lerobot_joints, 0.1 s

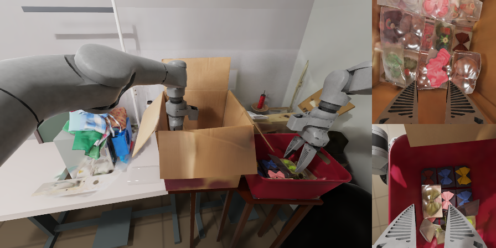R joints 77 -54 -159 -74 44 0 70, 491 -418 174, -10 17 -98, 99 -7 -11, 76. L joints -51 1 127 -45 -49 43 -69, 620 71 159, 0 1 -100, -99 -16 0, 72. Base. Camera 49 27 653, 84 0 -54, 0 -100 -1
{"right_j1.pos": 77.4, "right_j2.pos": -53.9, "right_j3.pos": -158.5, "right_j4.pos": -74.5, "right_j5.pos": 43.9, "right_j6.pos": 0.0, "right_j7.pos": 69.7, "right_grip.pos": 63, "left_j1.pos": -51.5, "left_j2.pos": 0.8, "left_j3.pos": 126.7, "left_j4.pos": -45.2, "left_j5.pos": -49.2, "left_j6.pos": 42.9, "left_j7.pos": -68.6, "left_grip.pos": 60, "forward.pos": 0.0, "left.pos": 0.0, "turn_left.pos": 0.0}

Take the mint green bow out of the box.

{"right_j1.pos": 86.9, "right_j2.pos": -57.0, "right_j3.pos": -159.7, "right_j4.pos": -81.8, "right_j5.pos": 46.0, "right_j6.pos": -6.6, "right_j7.pos": 69.5, "right_grip.pos": 66, "left_j1.pos": -51.5, "left_j2.pos": 0.4, "left_j3.pos": 126.7, "left_j4.pos": -43.8, "left_j5.pos": -49.2, "left_j6.pos": 43.6, "left_j7.pos": -69.3, "left_grip.pos": 61, "forward.pos": 0.0, "left.pos": 0.0, "turn_left.pos": 0.0}
